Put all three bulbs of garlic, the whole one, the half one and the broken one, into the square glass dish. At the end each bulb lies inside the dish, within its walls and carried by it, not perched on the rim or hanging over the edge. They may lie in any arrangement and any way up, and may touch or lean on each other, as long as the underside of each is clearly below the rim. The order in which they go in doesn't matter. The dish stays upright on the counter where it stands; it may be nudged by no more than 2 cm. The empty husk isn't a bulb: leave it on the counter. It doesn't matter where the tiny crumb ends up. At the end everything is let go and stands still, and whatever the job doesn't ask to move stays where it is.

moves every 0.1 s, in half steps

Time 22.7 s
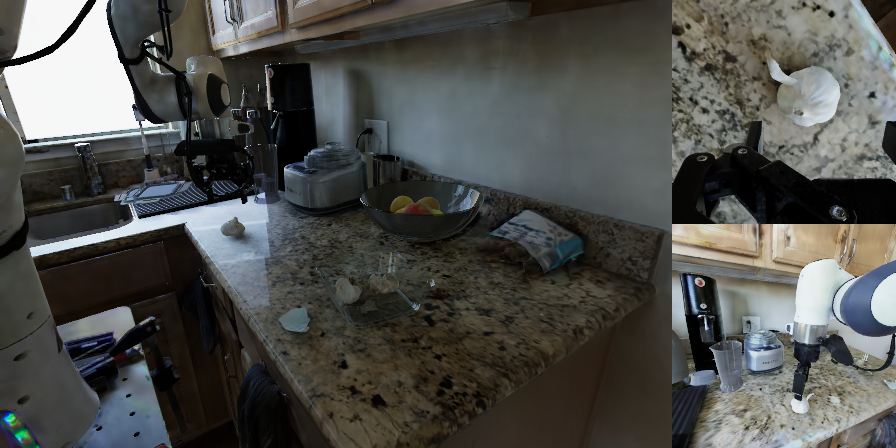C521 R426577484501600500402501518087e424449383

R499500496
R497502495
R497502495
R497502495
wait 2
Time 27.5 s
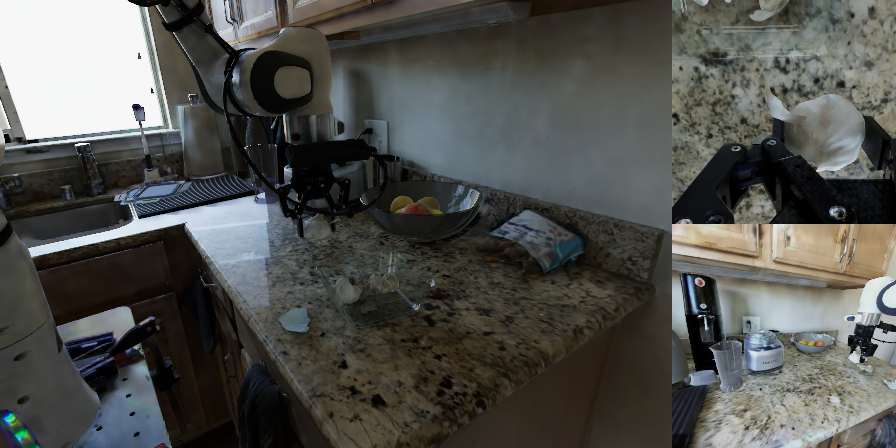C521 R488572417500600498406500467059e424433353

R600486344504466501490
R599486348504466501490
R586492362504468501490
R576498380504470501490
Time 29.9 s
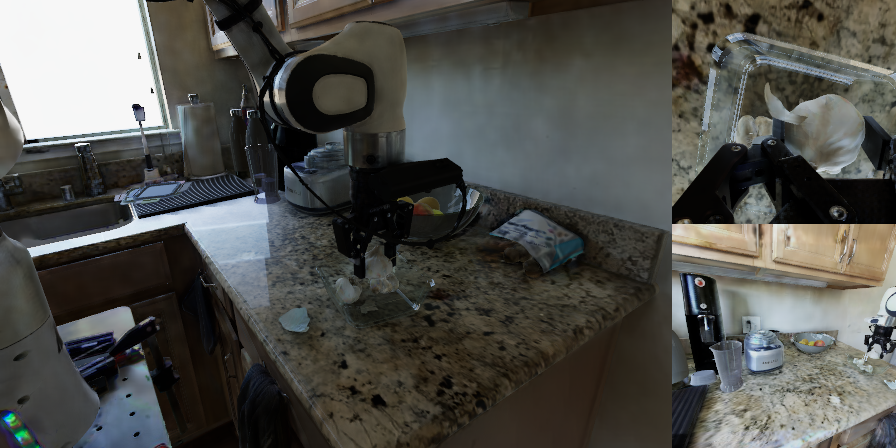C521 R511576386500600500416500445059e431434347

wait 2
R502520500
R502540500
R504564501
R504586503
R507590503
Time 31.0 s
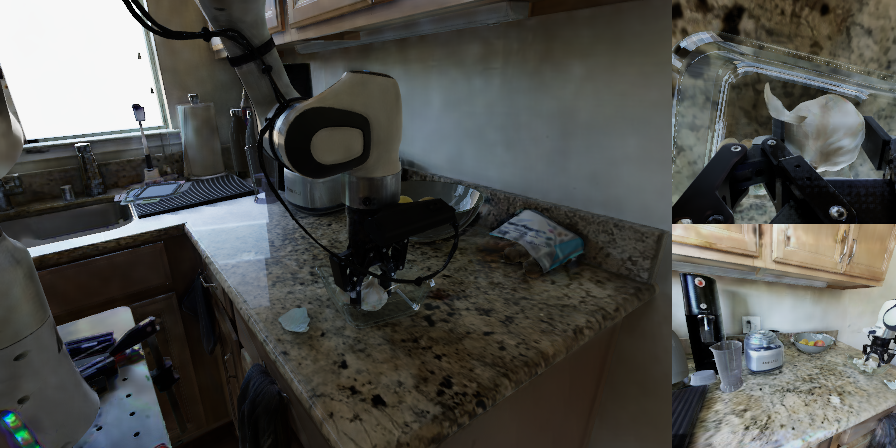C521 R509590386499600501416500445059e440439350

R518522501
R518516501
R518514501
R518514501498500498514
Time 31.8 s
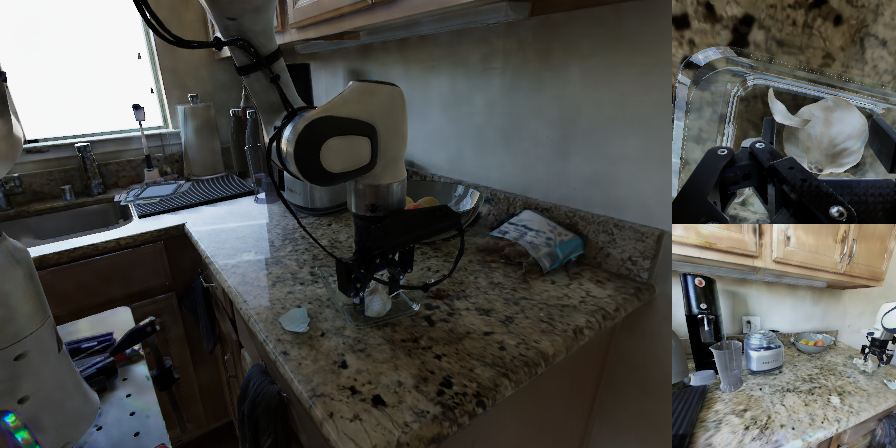C521 R512593386500600500416500445071e443441351

R497452504
R496420501
R490392498
R472370488
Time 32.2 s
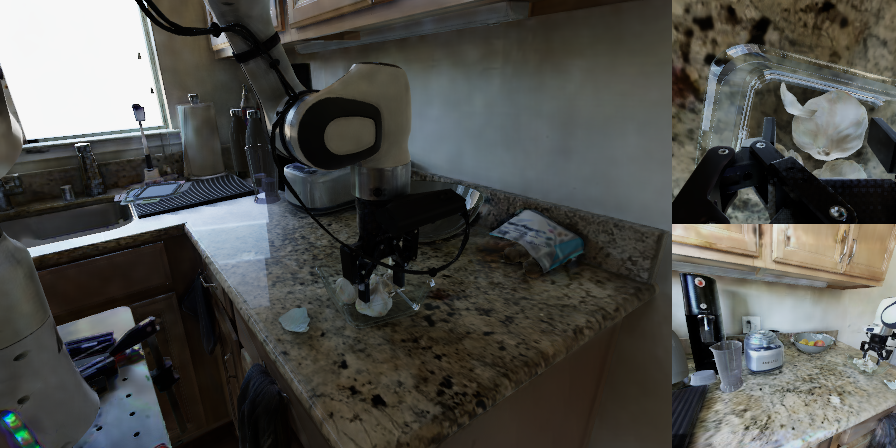C521 R514585386501600500417501445070e439438350

R454356483
R430366474501502504517
R409382466503500505517
R405412465504498503515
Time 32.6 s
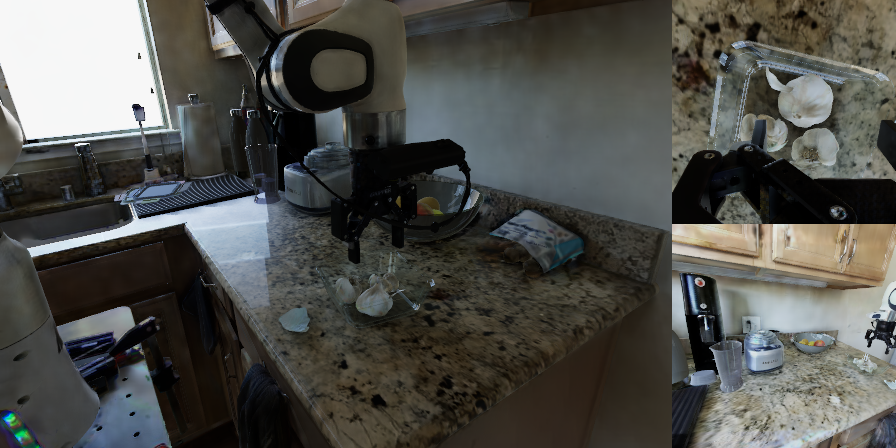C521 R511568384501600499415500447085e424432345

R408434468504496503505
R425460475504496503500
R444476485504496503500
R457488492503496505500
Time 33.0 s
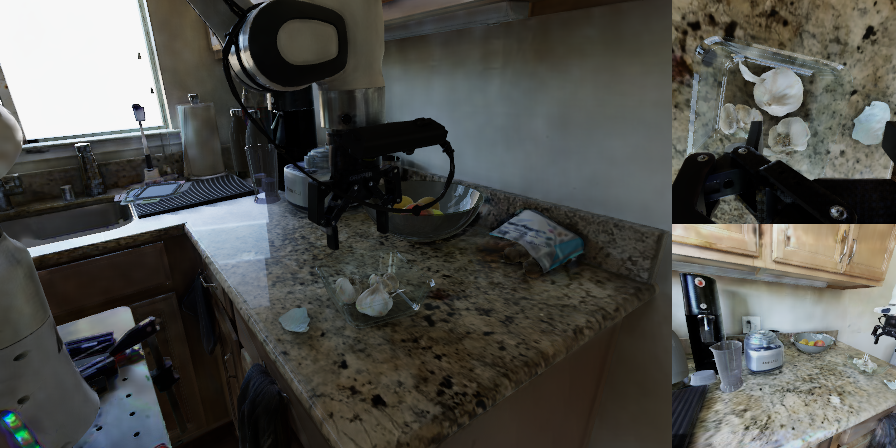C521 R504562381502600498415501447087e414430342

R464492495503496505500
R468494498505496505500
R470494498505496505500
R474492499504496503500
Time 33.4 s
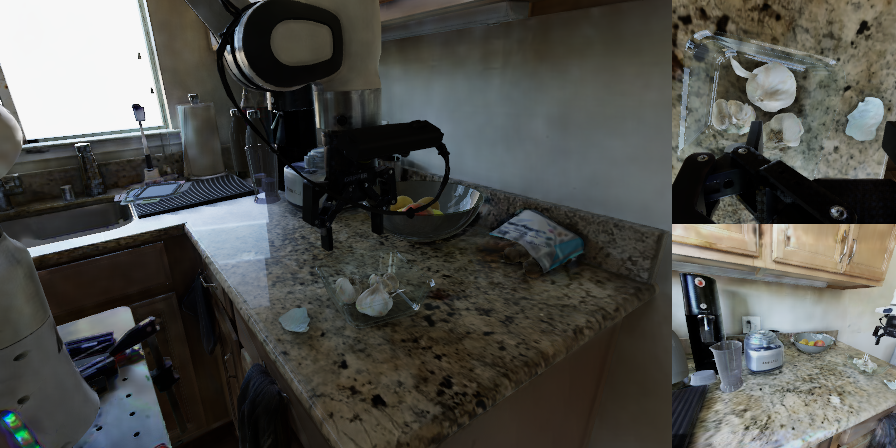C521 R502562381500600500416500447087e413430341

R482492499
R490494498
R496496499
hold
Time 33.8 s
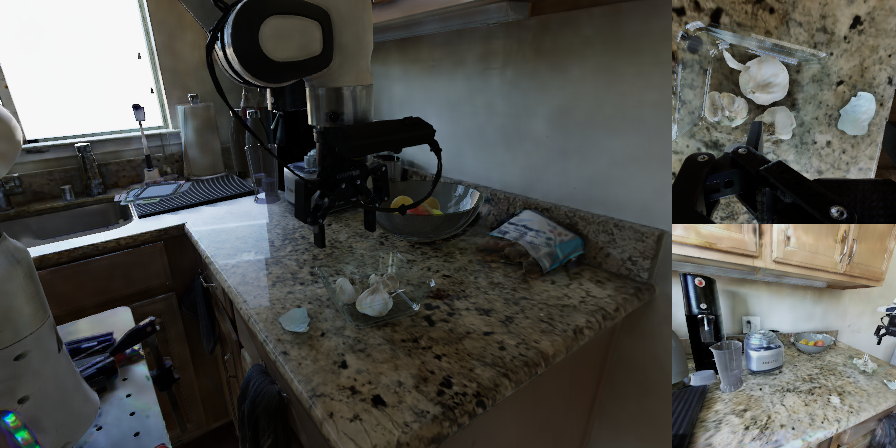C521 R500561381500600500416500445087e410429340

R504502499
R504504499
R504504499
R504504499
R504504499
R504504499
R504504501
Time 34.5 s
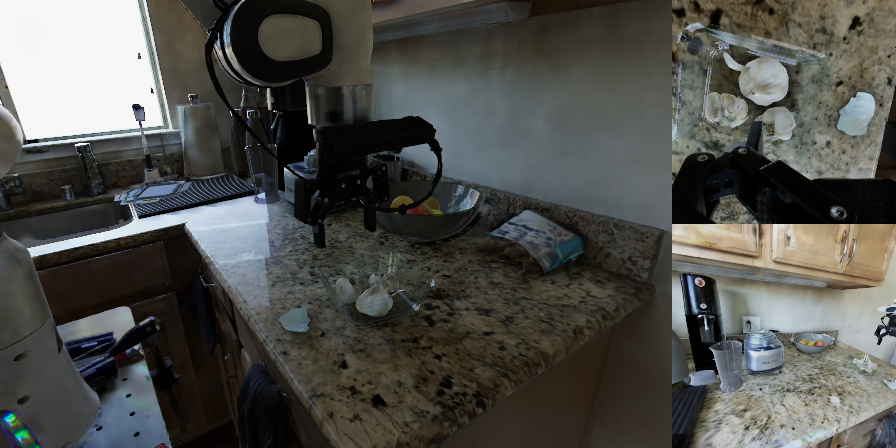C521 R500561380500600500416500446087e409429340

R504504501
R504502503
R504502503
R506500503
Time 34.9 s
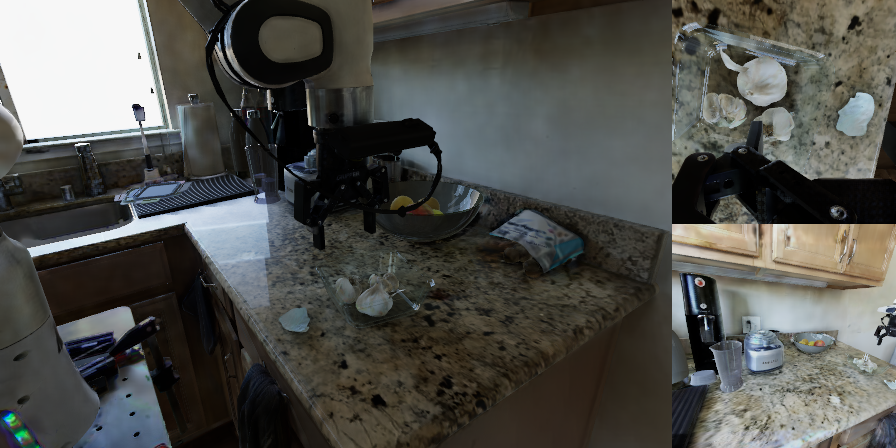C521 R500561380500600500416500446087e410429341

R506500503
R506498501
R506498501
R504498501
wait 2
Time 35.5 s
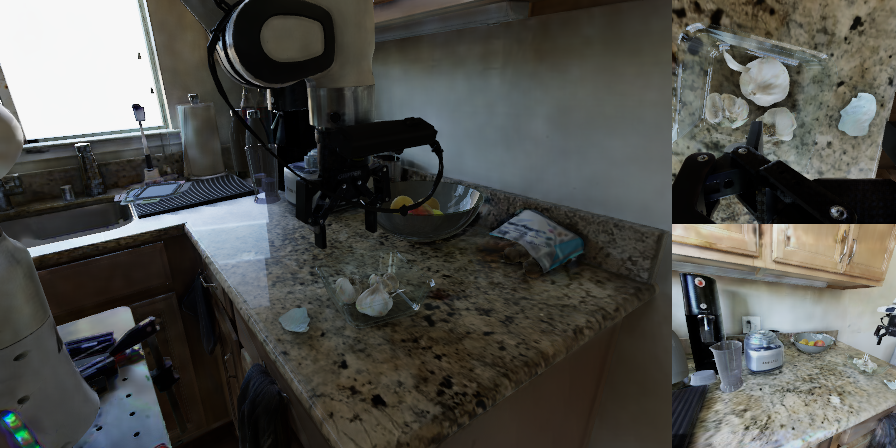C521 R500561380500600500416500446087e410429341

hold
hold
hold
hold
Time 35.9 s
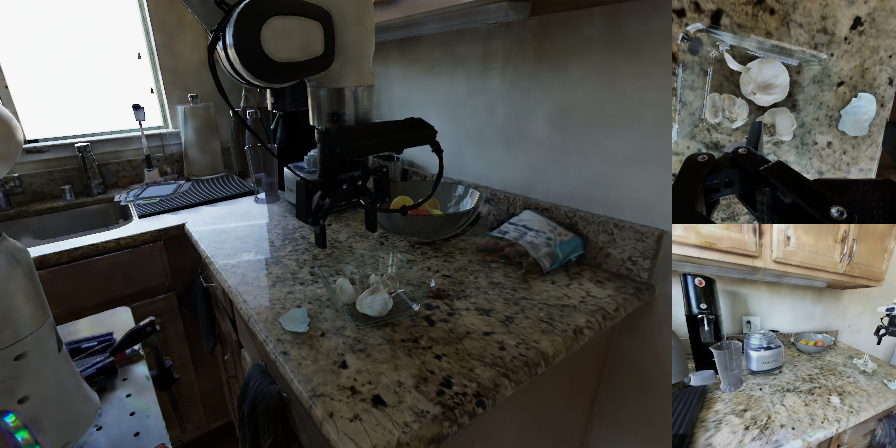C521 R500561380500600500416500446087e410429341

hold
hold
hold
hold
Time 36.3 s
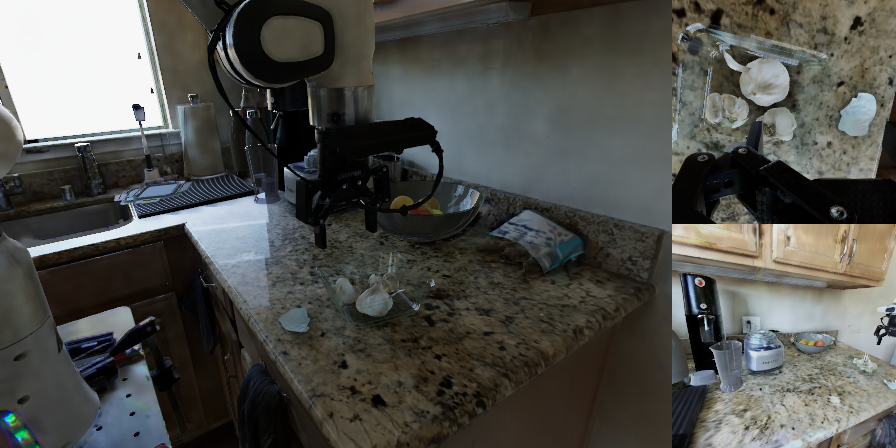C521 R500561380500600500416500446087e410429341

hold
hold
hold
hold
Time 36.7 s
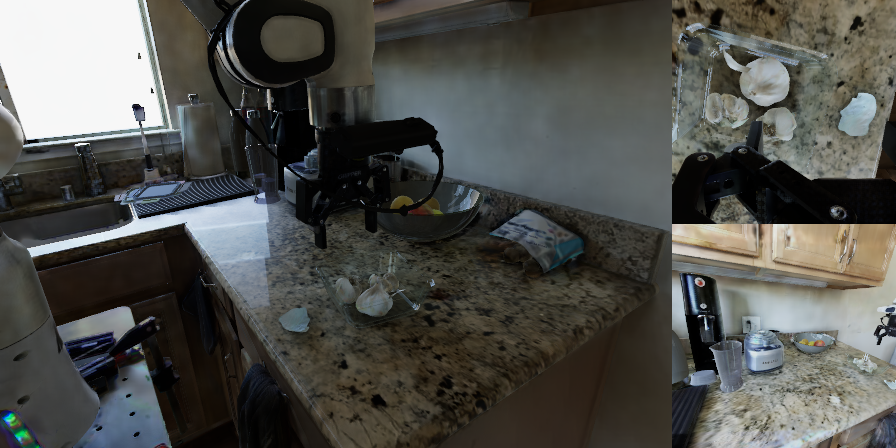C521 R500561380500600500416500446087e410429341

done
